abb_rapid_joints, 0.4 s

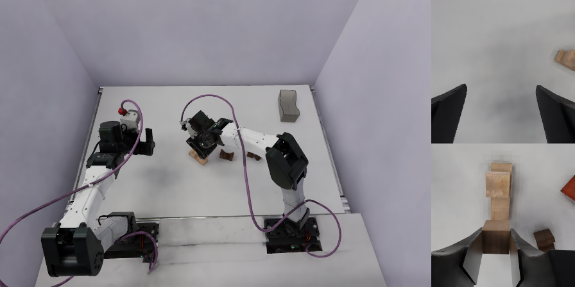R joints 48 115 89 -38 -2 -1, 301 31 81, 26 35 -90, 76 -65 -4, 30. L joints -1 59 41 -18 13 4, 310 263 168, 78 -25 -57, -25 -96 8, 91. Camera -166 18 952, 51 -4 -86, -4 -100 3
T_ROB_R: MoveAbsJ [47.6,114.8,88.9,-38.5,-2.4,-0.7], vmax, fine, tool0;
T_ROB_R: g_MoveTo 30.1;
T_ROB_L: MoveAbsJ [-1.3,59.4,41.3,-17.8,13.4,3.6], vmax, fine, tool0;
T_ROB_L: g_MoveTo 90.8;

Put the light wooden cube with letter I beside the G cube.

T_ROB_R: MoveAbsJ [48.8,115.3,88.9,-34.8,0.9,1.0], vmax, fine, tool0;
T_ROB_R: g_MoveTo 16.9;
